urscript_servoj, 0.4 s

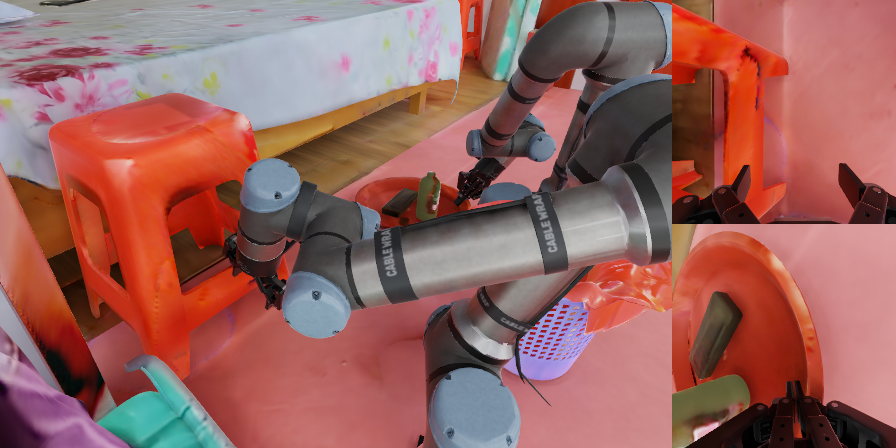R joints -158 -85 -149 -42 125 -10, 121 -547 54, 50 30 -81, -70 -41 -58, 5. L joints -77 -69 -134 -51 73 119, 415 183 203, 33 -23 -92, -88 27 -38, 87. Camera 49 693 761, 30 -77 -56, -93 -37 0
servoj([-2.7614, -1.4810, -2.6006, -0.7386, 2.1832, -0.1797]) # right
rq_move(241) # right
servoj([-1.3450, -1.1999, -2.3385, -0.8862, 1.2717, 2.0751]) # left
rq_move(0) # left

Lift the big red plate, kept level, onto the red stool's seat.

servoj([-2.7619, -1.4726, -2.5945, -0.7502, 2.1872, -0.1814]) # right
rq_move(255) # right
rq_move(2) # left
